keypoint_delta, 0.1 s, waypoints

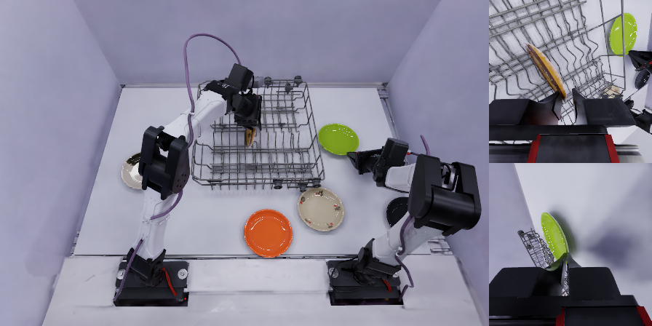R 392 820 515, -1 63 78, 15 77 -62, 4. L 45 731 570, 49 80 34, 86 -38 -34, 22. Camera 858, 1 86 50, 100 -1 0

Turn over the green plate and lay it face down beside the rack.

R511407527503495502502489509 L485475497504497500496501501
